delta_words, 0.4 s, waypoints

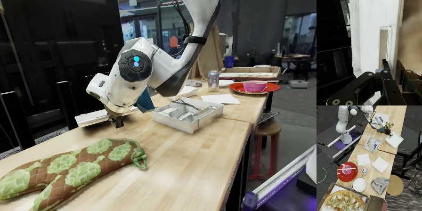R -198 220 579, -44 57 69, 29 82 -49, 15. Camera 276, -3 32 95, 100 9 0

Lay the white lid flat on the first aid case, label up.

R right 6 up 79 near 4 tipaway 14 tipleft 8 close 15
